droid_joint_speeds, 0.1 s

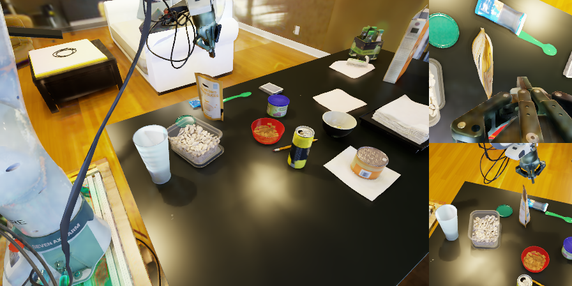R joints 9 15 23 -110 -14 136 113, 578 331 263, 23 6 -97, 93 28 24, 0. Camera 155 -401 568, 38 65 -66, 85 -52 -3

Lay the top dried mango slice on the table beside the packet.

[0.16, 0.05, -0.25, -0.40, -0.71, 0.74, 0.64, 1.00]
